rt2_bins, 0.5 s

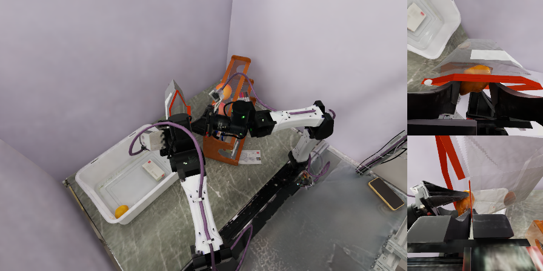R 323 90 417, 86 51 -3, 42 -75 -50, 2. L 337 129 419, 83 -23 -50, 41 -35 84, 66. Camera -76 389 1049, 43 -39 -81, -68 -74 0

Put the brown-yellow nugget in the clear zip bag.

0 128 128 129 129 128 126 255 128 128 128 128 128 128 148
